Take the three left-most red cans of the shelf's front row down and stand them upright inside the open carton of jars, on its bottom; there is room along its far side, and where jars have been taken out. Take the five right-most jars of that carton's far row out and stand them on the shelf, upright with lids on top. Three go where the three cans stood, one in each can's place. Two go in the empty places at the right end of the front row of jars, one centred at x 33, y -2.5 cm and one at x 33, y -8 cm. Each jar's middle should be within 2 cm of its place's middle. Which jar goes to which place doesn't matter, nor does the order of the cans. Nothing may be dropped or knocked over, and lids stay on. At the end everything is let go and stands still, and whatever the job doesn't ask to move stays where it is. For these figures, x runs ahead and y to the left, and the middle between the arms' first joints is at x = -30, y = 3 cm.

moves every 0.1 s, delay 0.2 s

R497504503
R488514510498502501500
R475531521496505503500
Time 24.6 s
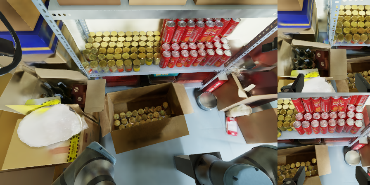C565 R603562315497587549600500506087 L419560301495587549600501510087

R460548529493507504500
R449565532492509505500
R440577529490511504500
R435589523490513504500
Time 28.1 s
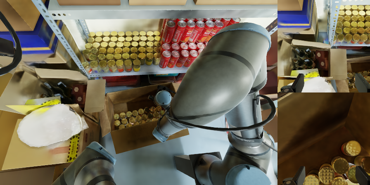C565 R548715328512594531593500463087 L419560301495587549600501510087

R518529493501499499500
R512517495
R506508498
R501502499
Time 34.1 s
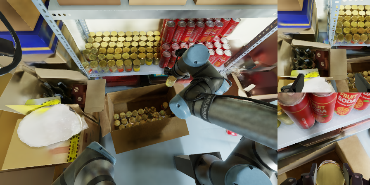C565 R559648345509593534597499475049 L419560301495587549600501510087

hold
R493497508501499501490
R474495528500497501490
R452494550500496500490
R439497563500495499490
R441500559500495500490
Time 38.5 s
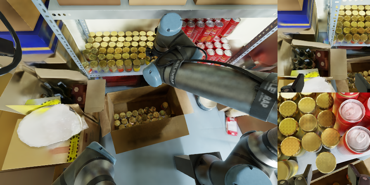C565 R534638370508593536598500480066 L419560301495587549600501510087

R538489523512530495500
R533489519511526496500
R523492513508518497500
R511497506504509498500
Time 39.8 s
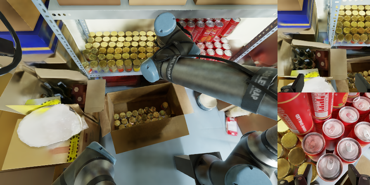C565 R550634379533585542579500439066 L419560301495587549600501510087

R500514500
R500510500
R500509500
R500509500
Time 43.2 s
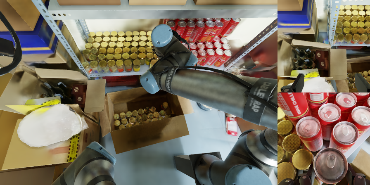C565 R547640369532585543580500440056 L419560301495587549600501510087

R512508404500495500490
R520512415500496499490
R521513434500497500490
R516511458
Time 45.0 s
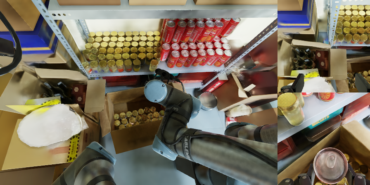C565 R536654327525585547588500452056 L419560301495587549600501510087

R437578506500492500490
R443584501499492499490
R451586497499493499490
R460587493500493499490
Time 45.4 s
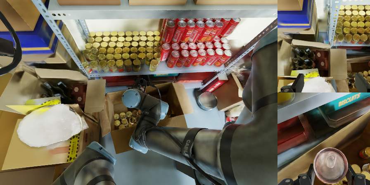C565 R509682331520585549592501461056 L419560301495587549600501510087

R469583491500493500490
R478574490500494500490
R486562490500495500490
R492548491500496500490
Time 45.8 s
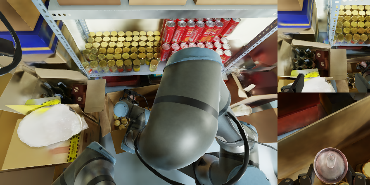C565 R496709330517585551595500469056 L419560301495587549600501510087

R496530494
R498513498
R499504499
hold
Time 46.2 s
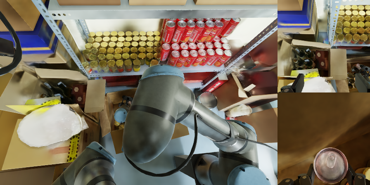C565 R492728327514585551596500474056 L419560301495587549600501510087

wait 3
R500505500
R500509500
R500512500
R501512500
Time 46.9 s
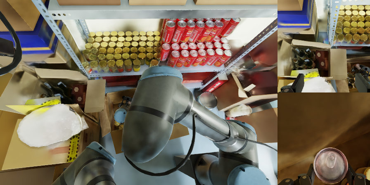C565 R492729327514585551597500474056 L419560301495587549600501510087

R500509500
R500506500
R500502501
hold
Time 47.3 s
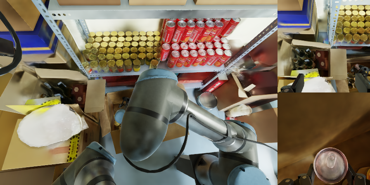C565 R492733327514585551597500474056 L419560301495587549600501510087

R500500500500500500514
R501500500500500500511
R501500500500500500511
R501500500500500500506
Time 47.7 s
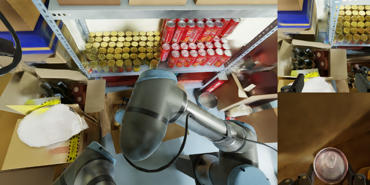C565 R492733327514585551597500474058 L419560301495587549600501510087

R500497500
R500495500
R500489500
R500486500
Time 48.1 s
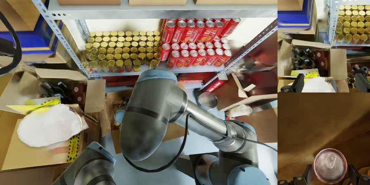C565 R492733327514585551597500474067 L419560301495587549600501510087

R500483500
R499484501
R499484501
R499484501
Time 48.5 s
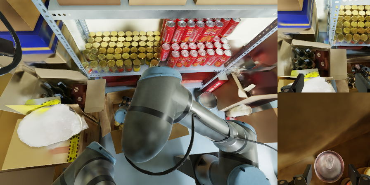C565 R492729327514585551597500474067 L419560301495587549600501510087

R500484500500500500494
R500484500500500500494
R500484500500500500494
R499484500
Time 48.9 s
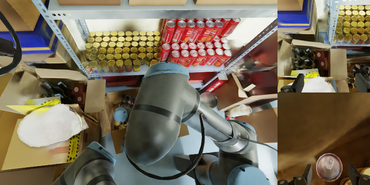C565 R492724327514585551597500474067 L419560301495587549600501510087

R499484500
R499484500
R500483500
R500483500
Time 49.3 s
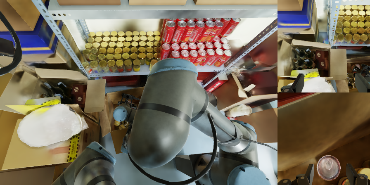C565 R492718327514585551597500474060 L419560301495587549600501510087

R500484500
R499484500
R499490500
R499494500
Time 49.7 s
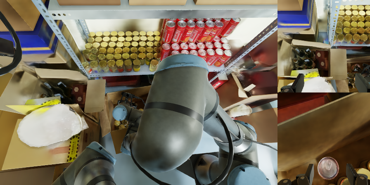C565 R492713327514585551597500474060 L419560301495587549600501510087

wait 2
R501500500500501500500
R503503501499504501500
R507507501498509502500
R512512501496515503500
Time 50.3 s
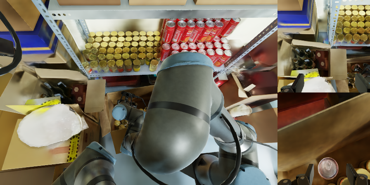C565 R492711327514585551596500473060 L419560301495587549600501510087

R517516500496520503500
R520519500495524504500
R523520500495527504500
R526521499495530504500
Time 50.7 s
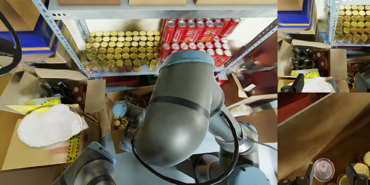C565 R497715327520587544589502455060 L419560301495587549600501510087

R528522498495533503500
R529522496496536502500
R530521495496538501500
R530518493497539499500
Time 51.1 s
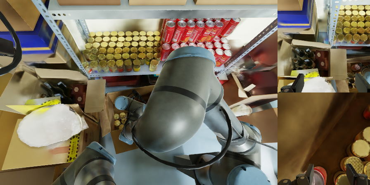C565 R506722326530591529566502425060 L419560301495587549600501510087

R530517492497539498500
R529514491498538497500
R528513490499537496500
R525510490499535495500
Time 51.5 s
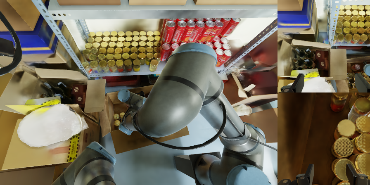C565 R516729324540591508523498403060 L419560301495587549600501510087

R522509490500533494500
R520506491500530494500
R517505492500526494500
R514503493500521495500
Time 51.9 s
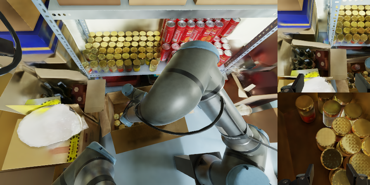C565 R524732321544589491484497401060 L419560301495587549600501510087

R510503494500515496500
R507501496500509497500
R503501499500504499500
hold
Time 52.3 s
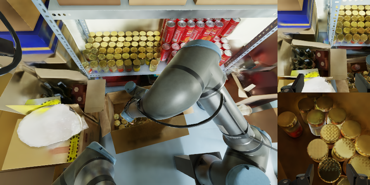C565 R530733318546586478456500410060 L419560301495587549600501510087

hold
hold
hold
R501506500
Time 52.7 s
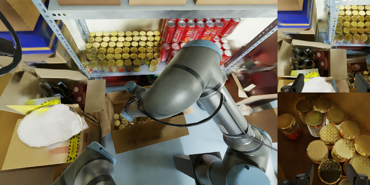C565 R530733318546586477454500411060 L419560301495587549600501510087

R501511500
R501515500
R500514501
R500511501
R499508501
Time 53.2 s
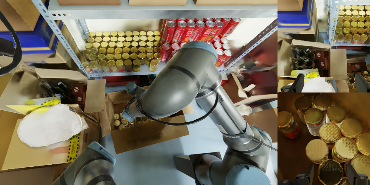C565 R531737318546586477454500411060 L419560301495587549600501510087

R500504500
hold
R500500500500500500469
R500499500500500500469
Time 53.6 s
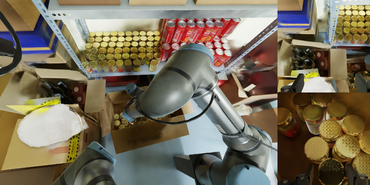C565 R531739318546586477454500411060 L419560301495587549600501510087

R500499500500500500469
R500500500500500500480
R500500500500500500480
R500500500500500500479
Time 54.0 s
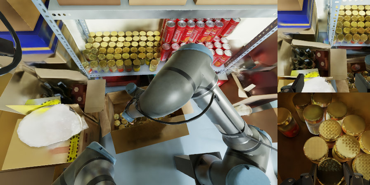C565 R531739318546586476454500411050 L419560301495587549600501510087

R499497502
R498495504
R498490505
R497487507
R497485506
R498485505
R498484503
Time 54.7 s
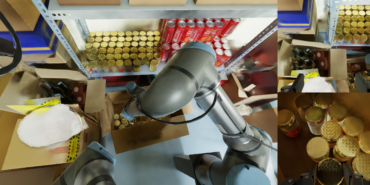C565 R530736319546586476454500411050 L419560301495587549600501510087

R499484502
R499484502
R499484502
R499484502
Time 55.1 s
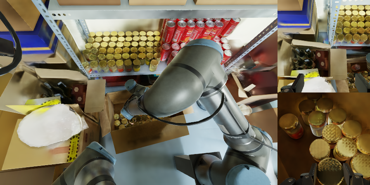C565 R530731320546586476454500411050 L419560301495587549600501510087

R499484501
R499484501
R499484501
R499489501
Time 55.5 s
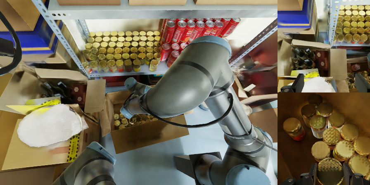C565 R530726320546586476454500411050 L419560301495587549600501510087

R499494501
hold
hold
hold
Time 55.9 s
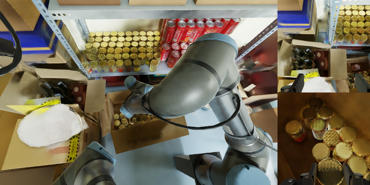C565 R530723320546586476454500411050 L419560301495587549600501510087

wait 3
R499494501500497500490
R497476501500490501490
R494451501500481502490
R494427500500472503490
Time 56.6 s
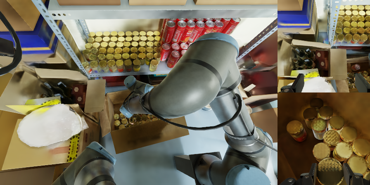C565 R529721321546586477456500410050 L419560301495587549600501510087

R496412498500465503490
R500404494500460502490
R505404491501458501490
R511410489501459500490
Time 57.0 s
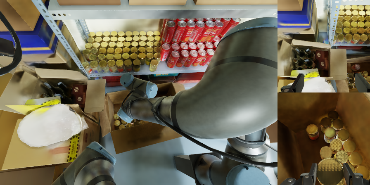C565 R528695321548587494490499400050 L419560301495587549600501510087

R515420489501461498490
R516435489501467497490
R514452491502474497490
R510471494501484498490
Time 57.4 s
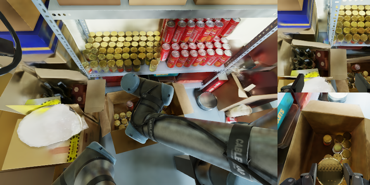C565 R532664317545587519540500408050 L419560301495587549600501510087

R505488498501493499490
R501497499
R500501500
hold
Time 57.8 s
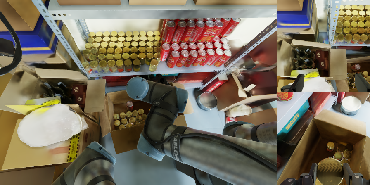C565 R535654315543586529556500417050 L419560301495587549600501510087

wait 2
R495498509499498500490
R481493534499495501490
R467486568499492501490
R462483597500490501490
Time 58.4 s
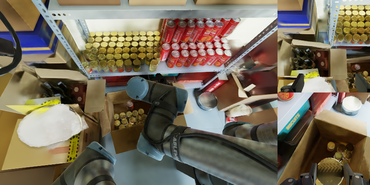C565 R534653317542586529557500418050 L419560301495587549600501510087

R470483609500489500490
R481486601501489499490
R492491571501493499490
R498497534500497499490
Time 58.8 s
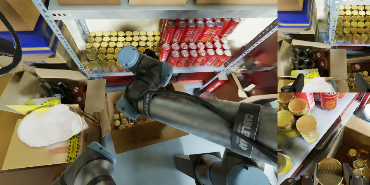C565 R522647350537586534567500426050 L419560301495587549600501510087

R500499509
hold
hold
hold
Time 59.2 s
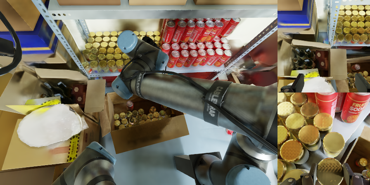C565 R521645364537586536570500429050 L419560301495587549600501510087

hold
R500501505
R499502511
R499504516
R498505516
R499503510
R499505508
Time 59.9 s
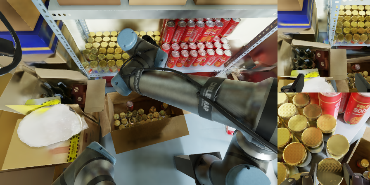C565 R520646367537586536570500429050 L419560301495587549600501510087

R500506507
R499507508
R500505504
R500504502
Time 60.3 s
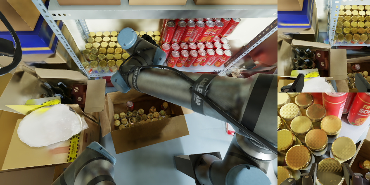C565 R520648370537586536570500429050 L419560301495587549600501510087

R500503501
R500502500
R500501500500500500514
R500500500501500500506
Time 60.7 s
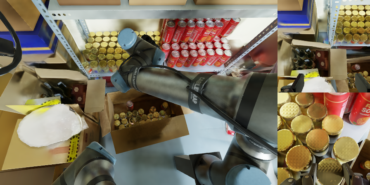C565 R520649371537586536570500429050 L419560301495587549600501510087

R500500500501500500506
hold
R500497500
R500494500
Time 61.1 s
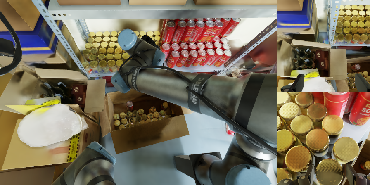C565 R520649371537586536570500429057 L419560301495587549600501510087

R500490500
R499487500
R500486500500500500510
R500486500500500500510
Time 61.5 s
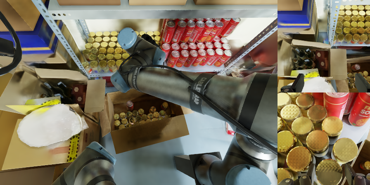C565 R520647371537586536570500429056 L419560301495587549600501510087

R500486500500500500510
R499486500
R499490500
R500495500
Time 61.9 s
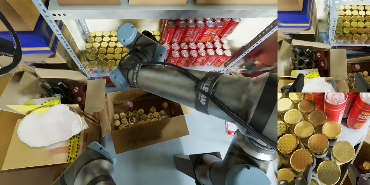C565 R520643371537586536570500429066 L419560301495587549600501510087

hold
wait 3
R505499502500499500500
R517497506499496501500
R536495512499493501500
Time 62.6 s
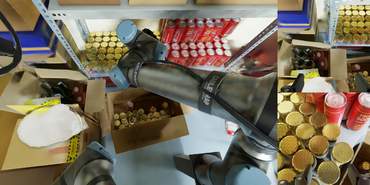C565 R520641371537586536570500429066 L419560301495587549600501510087

R554492516499490501500
R565489518500488500500
R571487516500486500500
R571487512501486499500
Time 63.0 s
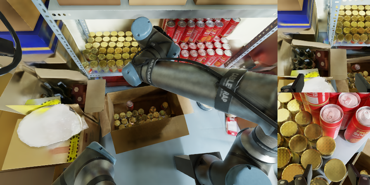C565 R534639375532586539577500436066 L419560301495587549600501510087

R566488507502487499500
R553490504502490499500
R535493502502494499500
R516497501
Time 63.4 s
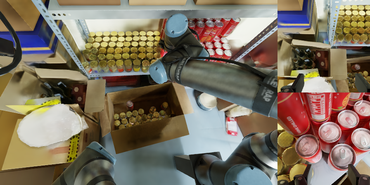C565 R558634379526585545586500449066 L419560301495587549600501510087

R504499500
hold
hold
hold
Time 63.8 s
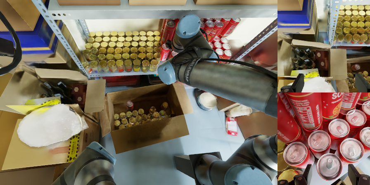C565 R564633379525585547588500453066 L419560301495587549600501510087

R500505500
R500510500
R500515500
R500516500
R500516500
R500515500
R500511500
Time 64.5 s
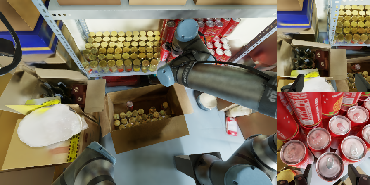C565 R564637379525585547588500453066 L419560301495587549600501510087

R500511500
R500511500
R500512500
R500509500
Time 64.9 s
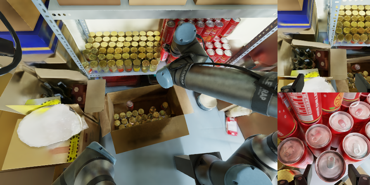C565 R564641379525585547588500453066 L419560301495587549600501510087

R500508500
R500506499
R500504499
R500502499499500500464
